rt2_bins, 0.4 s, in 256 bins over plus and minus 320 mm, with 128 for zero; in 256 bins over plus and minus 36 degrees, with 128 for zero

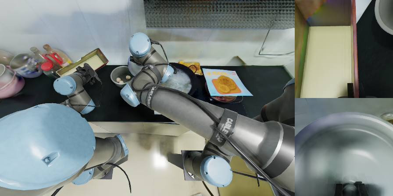R 576 48 296, 58 2 -81, -13 -98 -12, 22. L 547 412 223, 76 15 -63, -46 -55 -69, 5. Camera 79 7 773, 46 1 -89, 1 -100 0

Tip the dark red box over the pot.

0 128 128 128 128 128 128 254 114 127 121 102 146 159 254
